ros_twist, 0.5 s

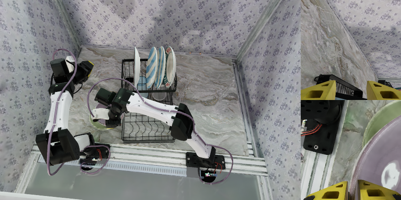R 101 197 145, -18 39 -90, 96 25 -8, 7. L 351 323 257, 86 -30 -40, 23 -48 85, 27. Camera -195 -22 947, 49 3 -87, 9 -100 1

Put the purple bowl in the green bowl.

right_twist: {linear: {x: 0.007, y: 0.031, z: -0.010}, angular: {x: 0.04, y: -0.06, z: 0.02}}
right_gripper: {position: 0.000}
left_twist: {linear: {x: 0.000, y: 0.000, z: 0.000}, angular: {x: 0.00, y: 0.00, z: 0.00}}
left_gripper: {position: 0.028}
